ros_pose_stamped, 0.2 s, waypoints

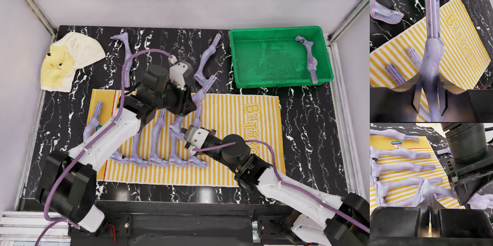R 280 38 162, 52 83 -21, 84 -44 33, 0. L 378 18 129, 38 -73 -57, -59 -67 46, 26. Camera 63 40 911, 31 0 -95, 1 -100 1
right_pose: {position: {x: 0.2804, y: 0.0380, z: 0.1622}, orientation: {x: -0.605, y: -0.487, z: -0.595, w: 0.209}}
right_gripper: {position: 0.0000}
left_pose: {position: {x: 0.3781, y: 0.0180, z: 0.1287}, orientation: {x: 0.858, y: -0.219, z: 0.310, w: 0.346}}
left_gripper: {position: 0.0258}

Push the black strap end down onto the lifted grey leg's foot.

right_pose: {position: {x: 0.2902, y: 0.0089, z: 0.1526}, orientation: {x: -0.626, y: -0.478, z: -0.591, w: 0.174}}
left_pose: {position: {x: 0.3762, y: 0.0192, z: 0.1268}, orientation: {x: 0.862, y: -0.218, z: 0.303, w: 0.343}}
left_gripper: {position: 0.0000}
